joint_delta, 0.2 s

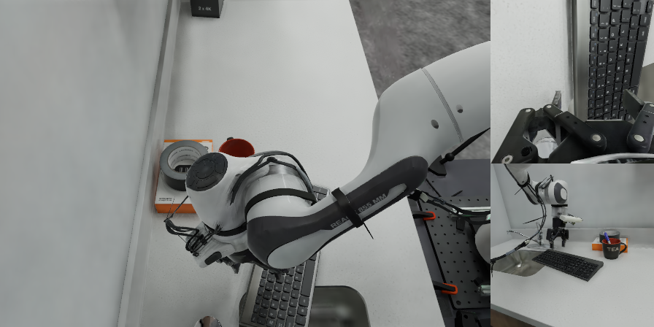R joints 5 32 1 -91 5 110 -68, 623 90 50, -24 8 -97, -92 29 25, 83. Camera 665 405 865, -3 -59 -81, -100 5 0

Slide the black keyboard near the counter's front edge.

R501499500496497503499500
